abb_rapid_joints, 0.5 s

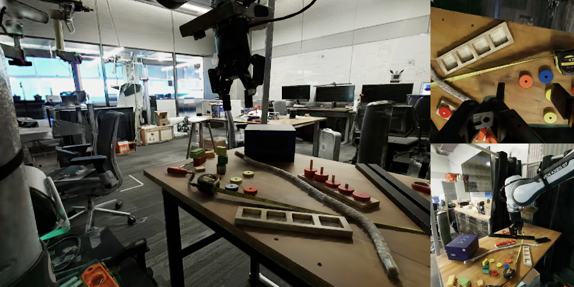R joints 3 -17 8 -136 -5 115 5, 430 57 234, -5 -15 -99, -15 98 -14, 51. Camera 62 -300 259, 63 75 -21, 76 -65 -2
MoveAbsJ [2.8,-17.3,8.2,-135.7,-5.3,115.0,4.6], vmax, fine, tool0;
g_MoveTo 50.8;

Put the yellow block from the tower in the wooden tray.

MoveAbsJ [5.6,-4.2,12.1,-127.5,-3.5,120.9,10.5], vmax, fine, tool0;
g_MoveTo 50.1;
